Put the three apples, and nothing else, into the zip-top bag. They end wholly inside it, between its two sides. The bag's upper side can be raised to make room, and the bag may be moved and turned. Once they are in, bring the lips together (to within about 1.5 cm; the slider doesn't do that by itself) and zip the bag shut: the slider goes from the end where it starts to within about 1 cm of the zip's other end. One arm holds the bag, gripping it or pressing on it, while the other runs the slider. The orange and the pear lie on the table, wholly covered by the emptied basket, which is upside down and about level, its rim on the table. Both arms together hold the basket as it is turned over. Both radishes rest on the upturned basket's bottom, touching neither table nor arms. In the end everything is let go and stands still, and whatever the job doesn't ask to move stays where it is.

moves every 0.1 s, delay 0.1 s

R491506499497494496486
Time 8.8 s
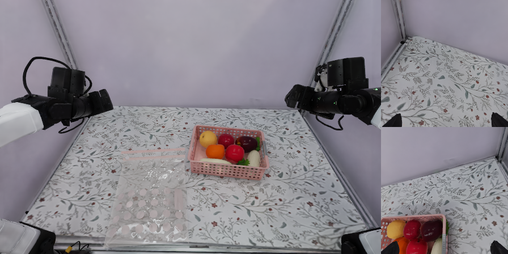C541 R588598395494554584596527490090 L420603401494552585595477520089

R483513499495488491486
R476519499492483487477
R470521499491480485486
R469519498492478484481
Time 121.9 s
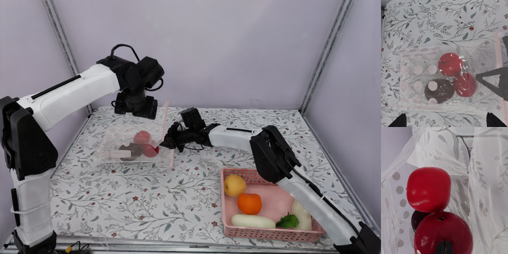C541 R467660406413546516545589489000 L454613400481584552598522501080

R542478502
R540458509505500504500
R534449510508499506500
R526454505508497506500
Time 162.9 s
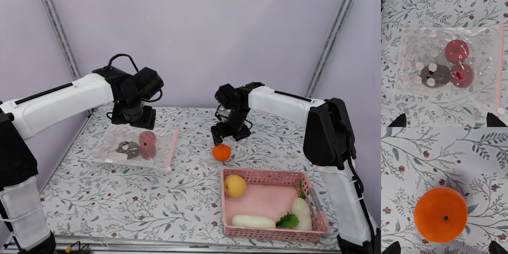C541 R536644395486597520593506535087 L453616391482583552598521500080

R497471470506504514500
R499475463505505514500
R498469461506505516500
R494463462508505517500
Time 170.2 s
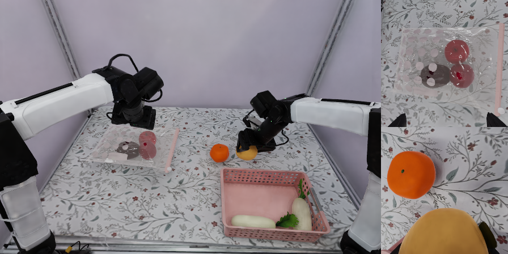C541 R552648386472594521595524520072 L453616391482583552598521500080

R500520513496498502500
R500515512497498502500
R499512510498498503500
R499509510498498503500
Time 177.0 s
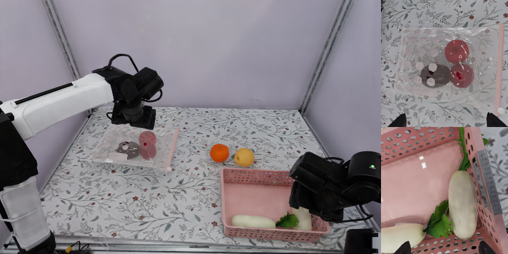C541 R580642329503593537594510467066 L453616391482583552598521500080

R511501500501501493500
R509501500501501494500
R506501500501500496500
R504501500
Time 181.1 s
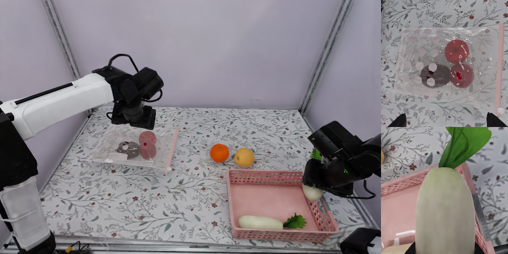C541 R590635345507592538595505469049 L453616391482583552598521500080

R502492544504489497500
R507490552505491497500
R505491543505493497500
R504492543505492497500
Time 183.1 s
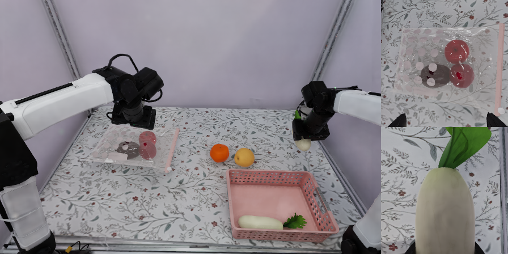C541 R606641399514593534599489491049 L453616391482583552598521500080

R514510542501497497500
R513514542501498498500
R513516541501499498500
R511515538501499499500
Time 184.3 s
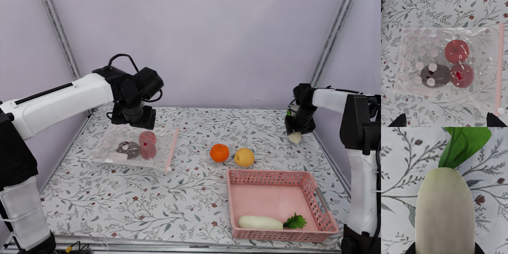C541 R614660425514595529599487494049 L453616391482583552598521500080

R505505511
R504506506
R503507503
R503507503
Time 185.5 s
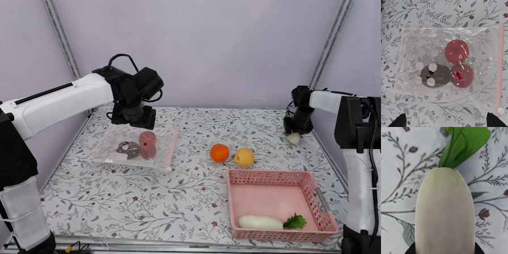C541 R615664427514595529599487494048 L453616391482583552598521500080

R501502500
hold
hold
hold
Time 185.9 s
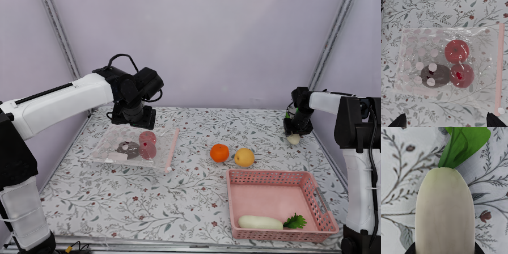C541 R615664427514595529599487494048 L453616391482583552598521500080

R500499500500500500518
R501499500500500500518
R501499500500500500514
hold
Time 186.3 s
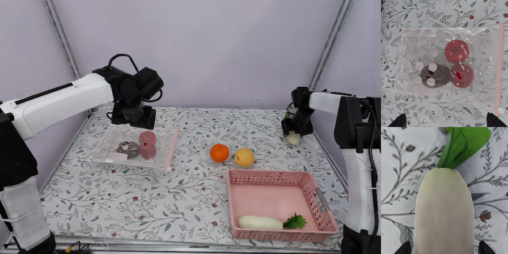C541 R615664427514595529599487494065 L453616391482583552598521500080

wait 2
R499484498502500500500 L510506502500507500495
R498470496505500499500 L520512504501513499495
R497462495507500499500 L524515505501516498494
R495448494509500499500 L531518506501519497494
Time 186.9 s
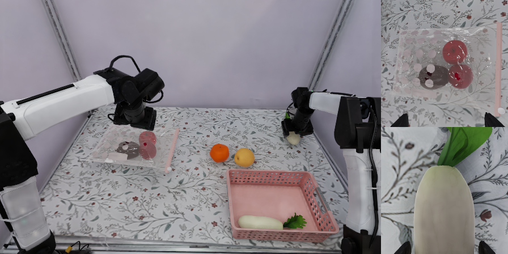C541 R615665425514595527599487494065 L456619391484584553597523494075

R493434497513499499500 L535515508503521496494
R493437498513499500500 L534512508503520495494
R484447490509494500500 L535513508503521495494
R474457484505489501500 L537513509504522495494
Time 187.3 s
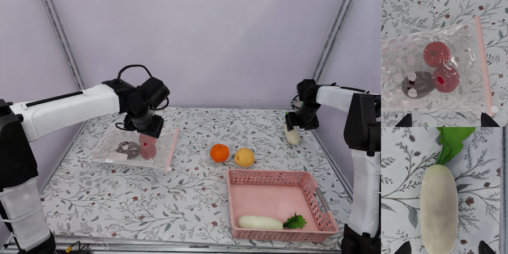C541 R615649424515592537599486494065 L465625392496583555595521475065

R471469482502488501500 L534512508503520495494
R462472479501484502500 L534513507503521495494
R457472475499481503500 L535513507504521495494
R458474474499481504500 L534515505503521496494
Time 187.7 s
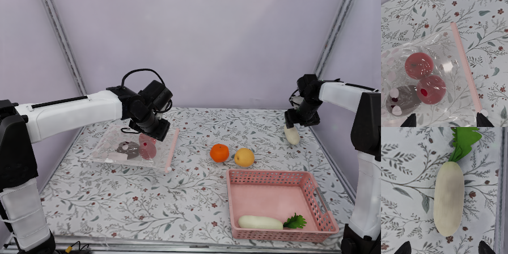C541 R609645419512592538599486504065 L471628393507582556590519461058

R456473472498480504500 L535515504504521497494
R455475469498479504500 L535513505505522496494
R459478469498480504500 L533515504504521497494
R459480466497479504500 L533516503504522497494
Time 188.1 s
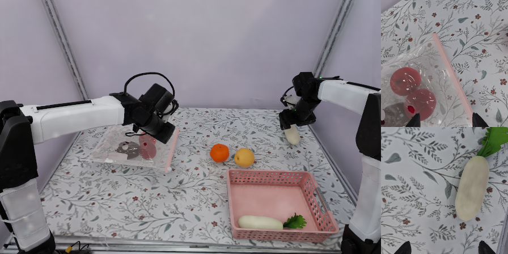C541 R598640413504593537597487522065 L478630393519580557583518447049

R459481464497478504500 L535514502505522497494
R462483466498480504500 L532513501505520497494
R461485463498479505500 L532512500506521498494
R461486461498479505500 L531510499507522498494
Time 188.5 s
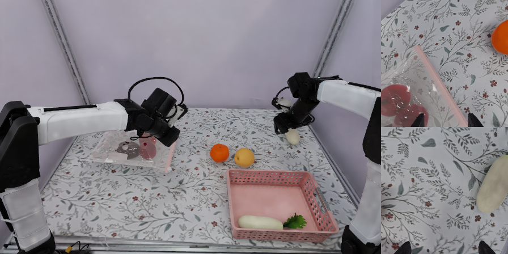C541 R588638403495594534591490541065 L485633394530577557572521434040

R465487464498481505500 L529509499507521498494
R464488461498480505500 L530508497507521497494
R464489459498478505500 L531506496508522497495
R468491461497480505500 L528506496507520497500
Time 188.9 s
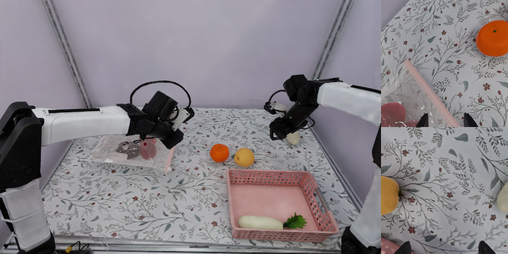C541 R580637394488595530582492557065 L491633392540573555560525424033

R468490458498479506500 L529506495508521497500
R468490456498478506500 L530506495509523497500
R471492458497480505500 L528506495508521497500
R470490457498479506500 L529506495508522496500
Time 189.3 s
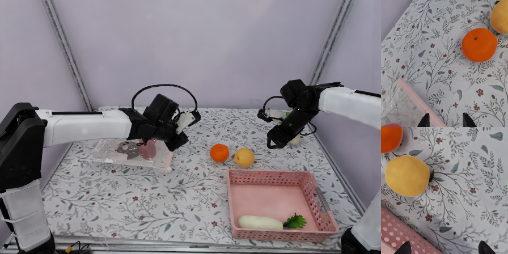C541 R573636384481595525571495571065 L497633391550569552546530417032

R471491455498478506500 L530505494508523496500
R476494456497481506500 L528505494508521496500
R475493453497479506500 L522505495506516497500
R475493452497479507500 L515505496503511497500
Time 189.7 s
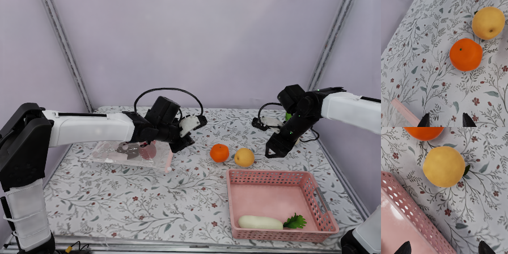C541 R568636374475595521558497582065 L502633390558565548534534413032

R478495455497480506500 L511505497502507498500
R479496451496479507500 L509506498501505498500
R480497450496478507500 L508507498500505498500
R482499453496481507500 L507507499500504498500
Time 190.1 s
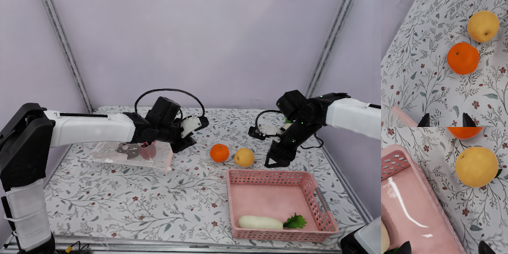C541 R564636364470594515544500590065 L503633389560564548533535412032

R482501450496479507500 L506507498500504498500
R483502449496478507500 L505505498
R485502453496480507500 L503501499
R487504452496480507500 L502498500
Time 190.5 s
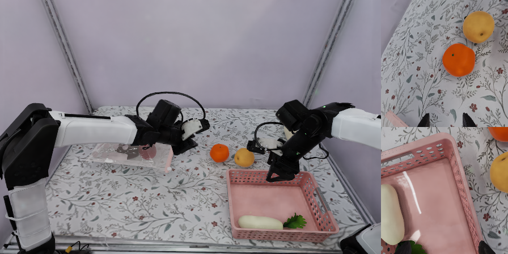C541 R561638351465593507525503597065 L505635389562563545530534411032

R488505453496481508500 L501498501
R489506454496481508500
R489501465497485507500
R489499471497487507500
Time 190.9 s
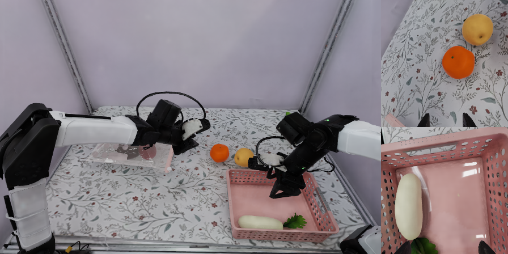C541 R560641341462593500512505599065 L505635389563563545530534411032

R490500474497489506500
R491502472496489506500
R492500474497490506500
R491498478497491507500
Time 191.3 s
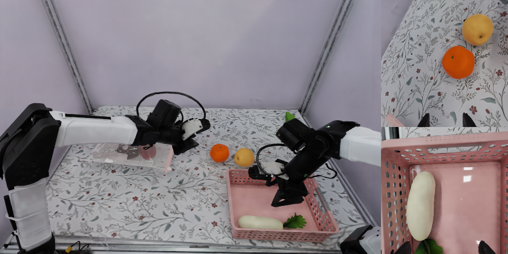C541 R559643336462592496503506600066 L505635389563563545530534411032

R492498480497492506500
R491498480497493506500
R492499480497493506500
R492498480497493506500
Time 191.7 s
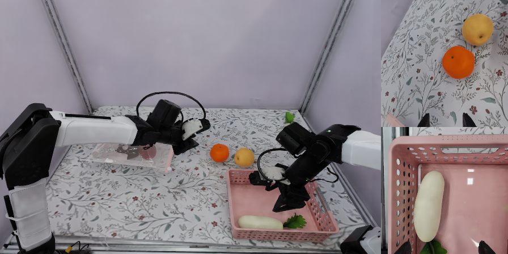C541 R559644333461592493498507600066 L505635389563563545530534411032

R492497484498494506500
R492496487498495505500
R492496489498496505500
R493495490497497505500
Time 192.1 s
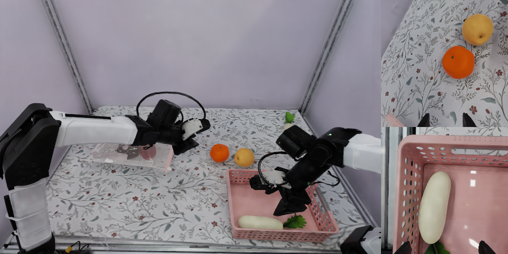C541 R558644332460591492496506600066 L505635389563563545530534411032

R493495490497497505500
R494495490497497505500
R495496491498498504500
R497497493498499503500
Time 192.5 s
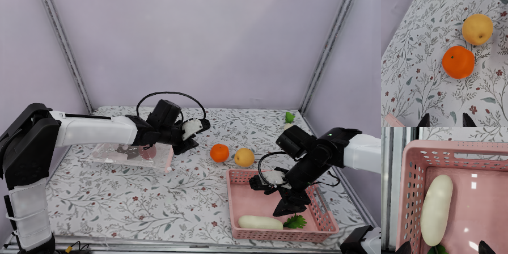C541 R557643330457590491493507600066 L505635389563563545530534411032

R499499495
R500500498
hold
R501502499 L500498500
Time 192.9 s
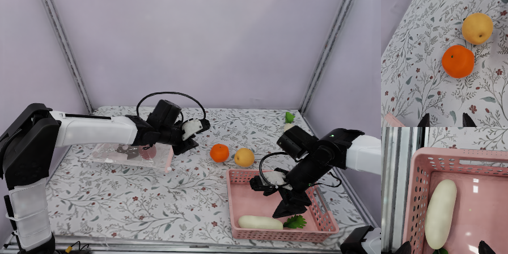C541 R556642329455589490493508599066 L505635389563563545530534411032

R501502500 L500498500
R501502500
L500498500
L500498500
L500498500
L500498500
L500498500
L500498500
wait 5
R498512499497501497500
R494524498494502495500
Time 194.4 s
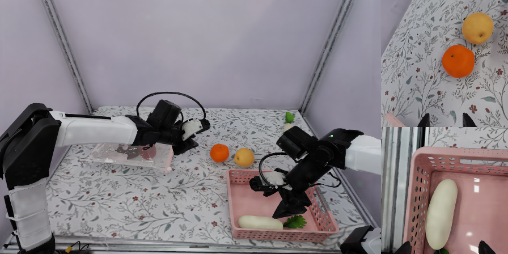C541 R556643329456589489493509599066 L505635389562564545530534411032

R493535497492502493500
R492536500493502493500
R492527503496502495500
R492521505498501497500
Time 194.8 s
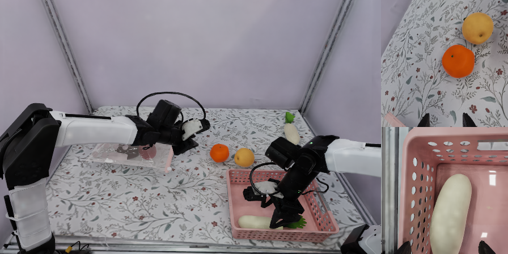C541 R556654326465591478495522597066 L505635389562564545530534411032

R493517505499501498500
R494516504499501498500
R495514504
R496512504500501499500
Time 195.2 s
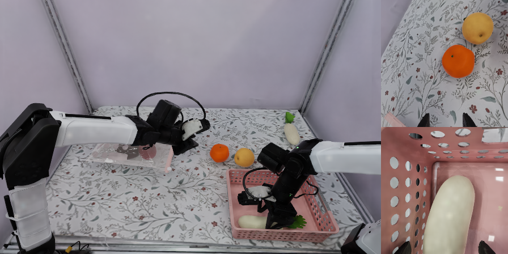C541 R554660326468591475497525597066 L505635389562564545530534411032

R496508504
R496507503500500500500
R496508503
R497509502500500499500
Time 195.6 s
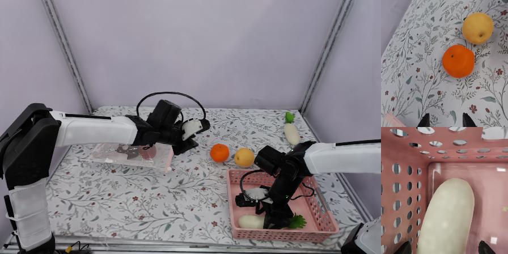C541 R553662326469591474497526596066 L505635389562564545530534411032

R497508502
R497504502
R498502503
R498501504
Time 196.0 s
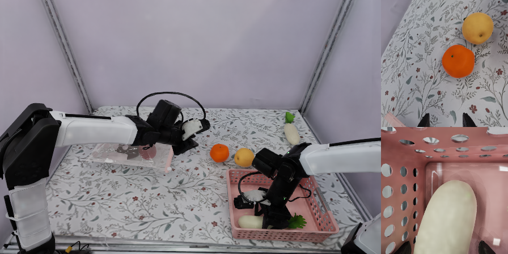C541 R553664326470592473498527596066 L505635389562564545530534411032

R499501503
R499501503
R499500502
hold
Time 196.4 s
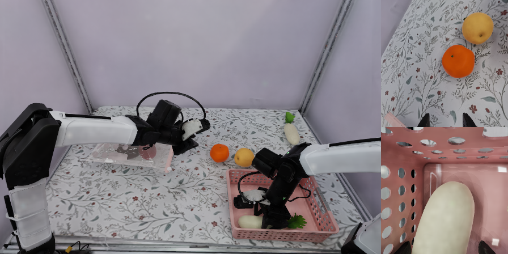C541 R553664326470592474498526596066 L505635389562564545530534411032

hold
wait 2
R500500500500500500495
R500500500500500500495
R500500500500500500490
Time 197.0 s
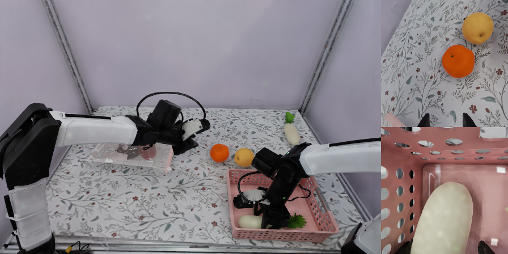C541 R553664326470592474498526596060 L505635389562564545530534411032

R500500500500500500490
R500500500500500500490
R500500500500500500490
R500500500500500500490
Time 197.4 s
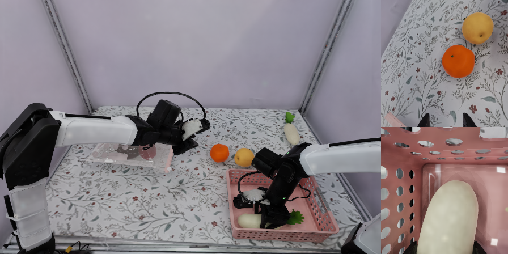C541 R553664326470592474498526597050 L505635389562563545530534411032

R500500500500500500490
R500500500500500500490
R500500500500500500490
R500500500500500500495
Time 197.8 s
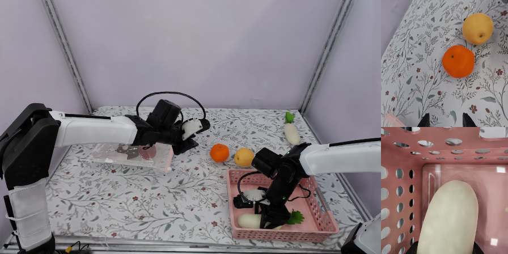C541 R553664326470592475498526597047 L505635389563563545530534411032

R500500500500500500495
R501485501503500503495 L505500497503504500500
R502470502506500506505 L510500493507509499500
R502461503507500507500 L513500491509511499500
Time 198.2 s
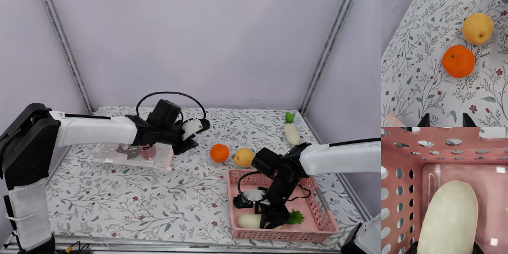C541 R553663327468592476497524597047 L505635389563563546529536411032

R503453503509500508500 L516501487511514498500
R504451503508499507500 L517504484511516499500
R503453504508499507500 L516505484511516499500
R503450505508499508500 L516504484512517498500
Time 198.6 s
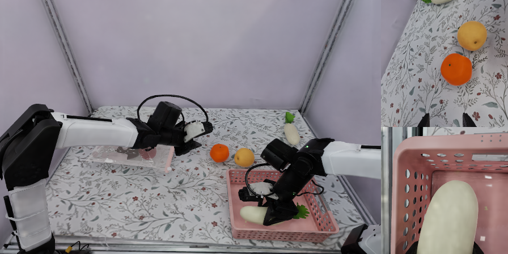C541 R553649328460591486496514599047 L510633386570557543518545413032

R504450504509499508500 L515505483513517498500
R504453503508499507500 L514507483512516498500
R506457510507502507500 L514507481514517498500
R508462516505507506500 L516505478515519497500
